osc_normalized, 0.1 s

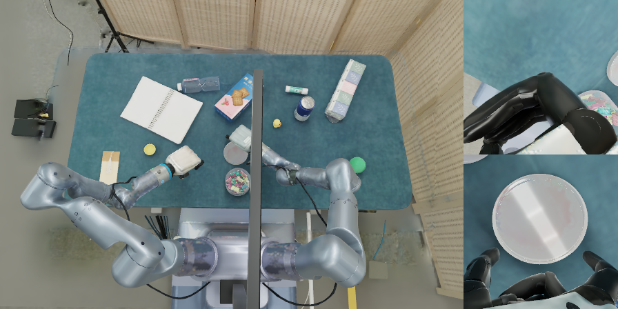R 430 -1 17, 0 0 -100, 48 87 0, 94, tips -9 79 130, -23 160 129, -26 79 87, -42 75 79, -59 69 77. L 289 173 132, -14 -10 -98, 59 -81 0, 26, tips 2 91 117, 21 118 144, 30 69 105, 44 68 91, 58 62 77. Camera 23 19 1207, 29 1 -96, 3 -100 0

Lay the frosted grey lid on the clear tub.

[-0.010, 0.008, -0.003, 0.000, 0.000, 0.000, -0.99, 0.000, 0.000, 0.000, 0.000, 0.000, 0.000, 0.000, 0.000, 0.000, 0.000, 0.000, 0.000, 0.000, 0.000, 0.000, 0.000, 0.000, 0.000, 0.000, 0.000, 0.000, 0.39, 0.000, 0.000, 0.000, 0.000, 0.000, 0.000, 0.000, 0.000, 0.000, 0.000, 0.000, 0.000, 0.000, 0.000, 0.000]
